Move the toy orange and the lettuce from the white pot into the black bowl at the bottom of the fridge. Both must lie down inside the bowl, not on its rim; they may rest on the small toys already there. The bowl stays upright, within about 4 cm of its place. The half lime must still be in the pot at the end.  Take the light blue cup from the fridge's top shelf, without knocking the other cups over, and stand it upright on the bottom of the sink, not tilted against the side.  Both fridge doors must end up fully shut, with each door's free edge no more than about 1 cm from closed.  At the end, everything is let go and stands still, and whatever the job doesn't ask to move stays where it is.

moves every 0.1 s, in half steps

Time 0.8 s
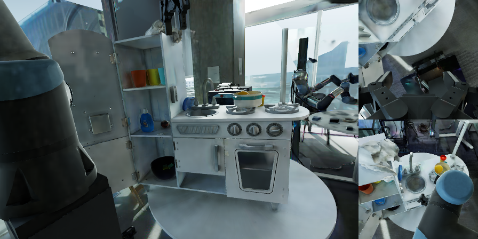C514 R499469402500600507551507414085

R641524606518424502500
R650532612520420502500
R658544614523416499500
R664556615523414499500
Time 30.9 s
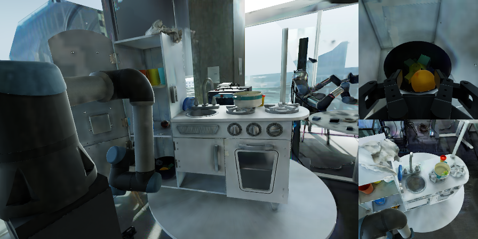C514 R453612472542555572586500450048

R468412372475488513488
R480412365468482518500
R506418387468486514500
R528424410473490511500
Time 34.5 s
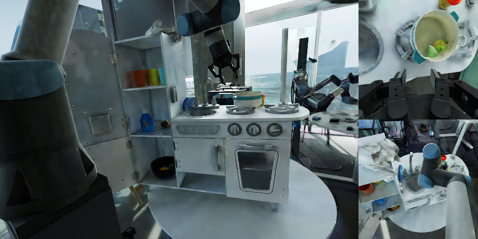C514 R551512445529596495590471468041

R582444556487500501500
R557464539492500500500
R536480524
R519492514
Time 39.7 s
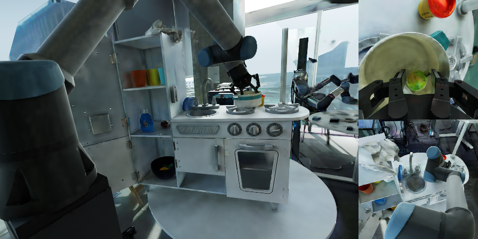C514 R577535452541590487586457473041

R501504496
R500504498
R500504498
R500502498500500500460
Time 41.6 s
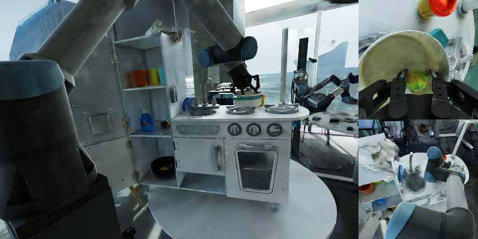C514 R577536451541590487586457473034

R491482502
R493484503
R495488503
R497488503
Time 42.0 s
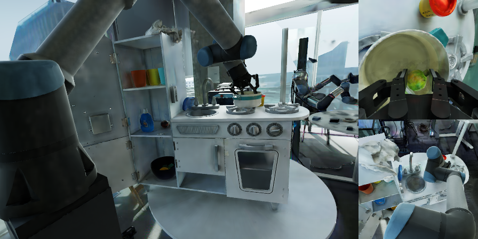C514 R577535451541590487586457474034

R499490504
R499490504
R500492502
R500494502
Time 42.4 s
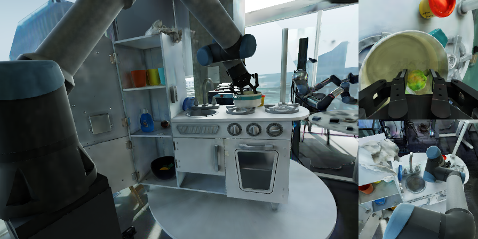C514 R576534451541590487586457473034

R502496502
hold
hold
R502500500500500500472
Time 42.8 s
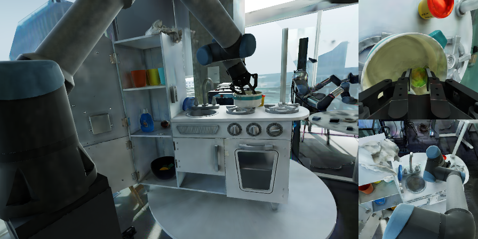C514 R576533452541590487586457473020

R500502500500500502478
R500504500500500502483
R498506498500500502488
R498508498500500502494
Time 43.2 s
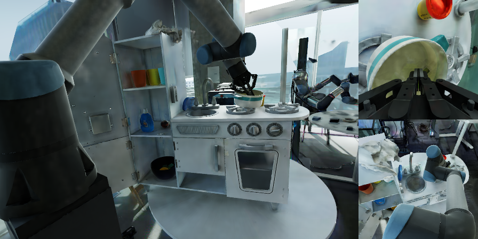C514 R576533452541590487586457473001

R498508498
R498508498
R498508498
R500506498
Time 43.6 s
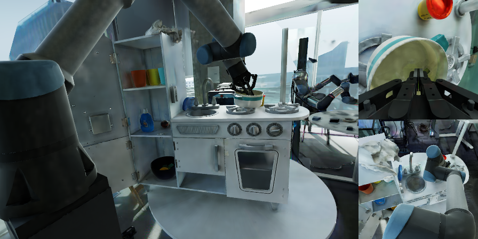C514 R576533452541590487586457473001

R483470503500500500540
R467434509500500500540
R460412487503502513540
R456398466507502524540
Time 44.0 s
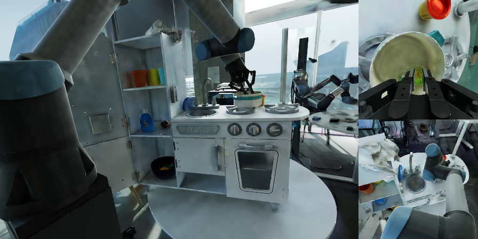C514 R574528452539591487587459473020

R464410459508500522529
R472426457506500518515
R482448468504500509500
R490464479
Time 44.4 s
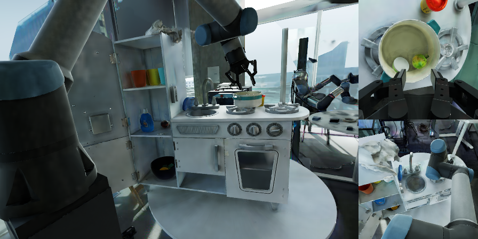C514 R570520447531594489590467472042

R494478489
R497484493
R500488498
R500490498
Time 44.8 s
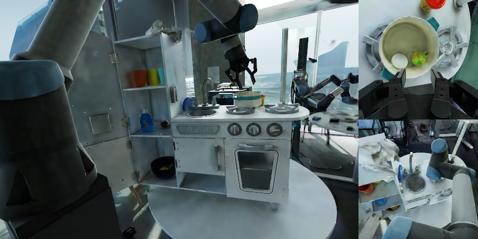C514 R569518446531595490590467472042

R500492500
R500494500
R500496500
hold
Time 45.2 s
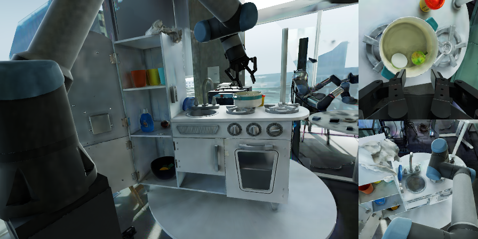C514 R569517446531594490590467472042

hold
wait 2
R503506505494486509500
R505512507486472516500
R506516509481458522500
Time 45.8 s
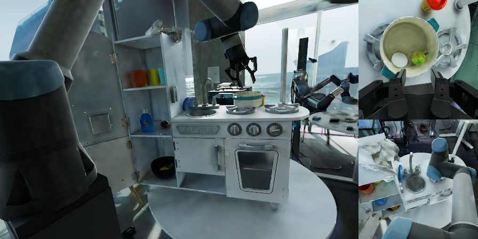C514 R569517446530595489592469477042

R508520512478450526500
R510522512476446528500
R510524512475444529500
R510524512473442529500
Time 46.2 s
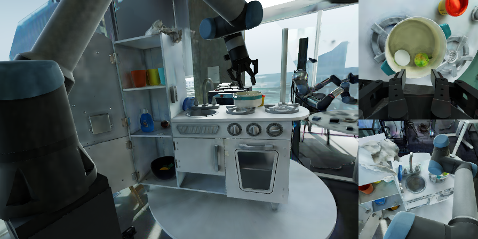C514 R570519447522596485598478500042

R510524512473442529500
R510524512473442531500
R510524512473440531500
R509524514473440531500
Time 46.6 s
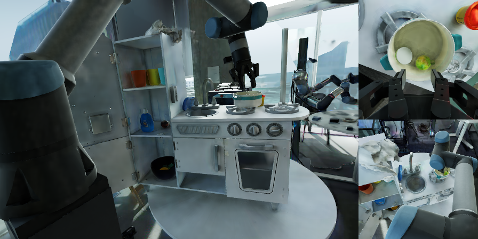C514 R572522448514597479596491525042

R509524514475440531500
R509524514475442529500
R509526514473442529500
R509526514473442529500
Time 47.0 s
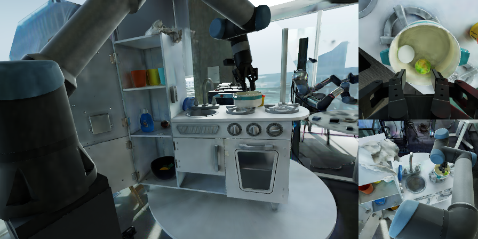C514 R573524450509596473589505546042

R510526512473442529500
R510524512473440531500
R510524512473440531500
R507526508478454524500
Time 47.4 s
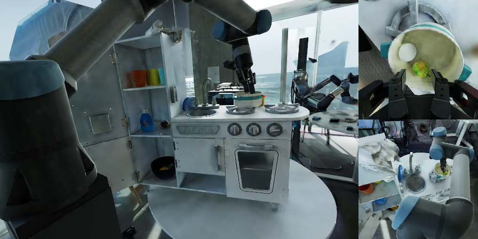C514 R574526451505593463572522566042

R503528503486470517500
R502530498492482510500
R501530494497492505500
R501530494
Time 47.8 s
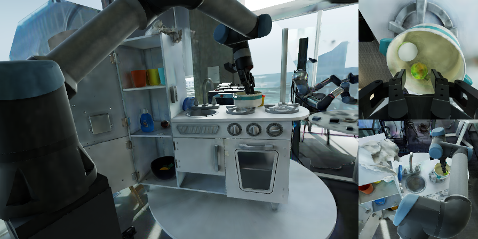C514 R574529451504591459563529572042

R500528492
R500528492
R500528492
R500524492
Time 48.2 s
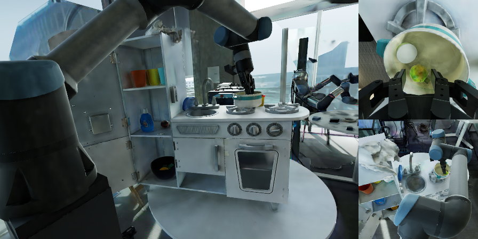C514 R574531450505591459563529572042

R500522492
R502520492
R502520492
R501518494
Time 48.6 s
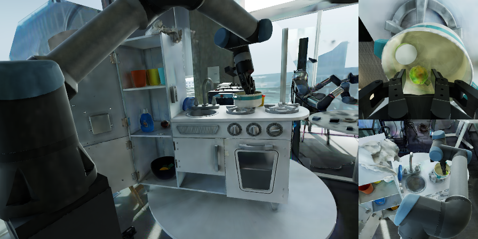C514 R575533450505591459563529572042

R501516494
R499514496
R499514496
R499514496
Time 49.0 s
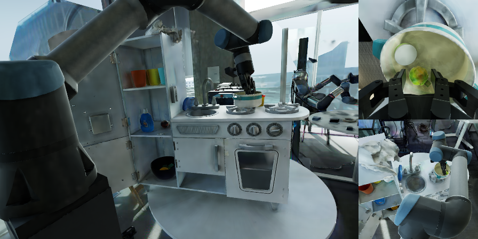C514 R575534449505591459563529572042

R499514496
R501514494
R501516494
R501516494
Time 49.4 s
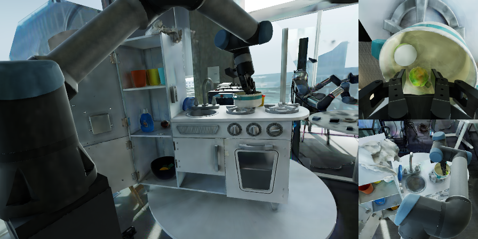C514 R575535449505591459563529572042

R499516494
R499516494
R499516494
R499514496
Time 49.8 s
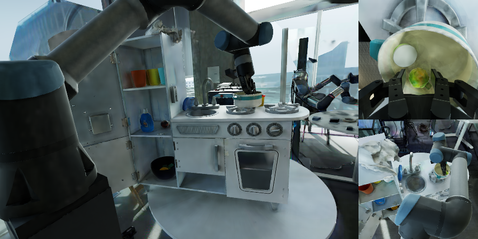C514 R575536448505591459563529572042

R501510496
R500508498
R500508498
R500508498
R500506500498500500460
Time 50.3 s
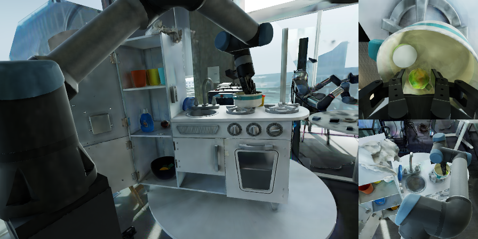C514 R575537448504591459563529572042

R500504500498500500460
R500502500500500500460
hold
R500498502500500500470
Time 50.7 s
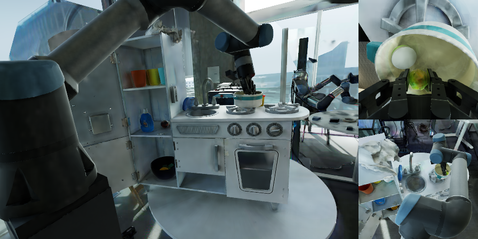C514 R575537448504591459563530572028

R498498502500500500472
R498498502500500500472
R500498502500500500472
hold
hold
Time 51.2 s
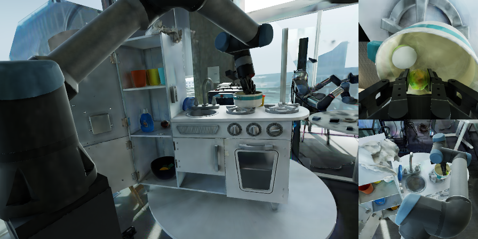C514 R575537448504591459563530572028

hold
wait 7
R499488506
R497474512
R497448522
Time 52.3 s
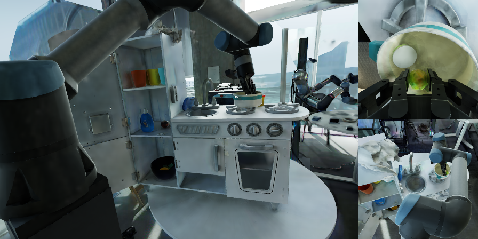C514 R575536449504591459563530572028

R495426532
R495408534506508499490
R495396532511516498490
R490396518517530497490
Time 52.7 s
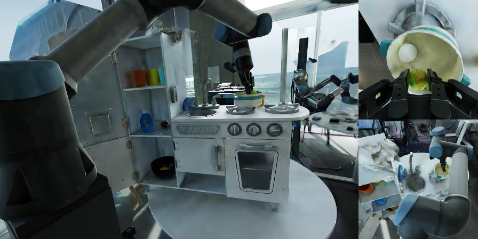C514 R574528452504591459564529571028

R485394505524542495490
R468404485528550494490
R458414468532554495490
R444424455532556493490
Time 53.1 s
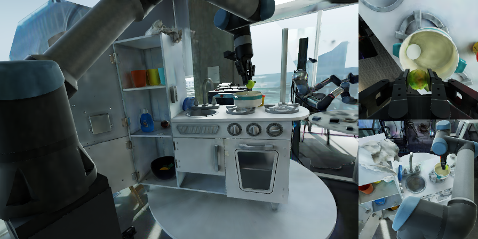C514 R571516452499595470578520560028

R438432448534558493490
R433436443534558493490
R431438440534558493490
R431438440534558495490
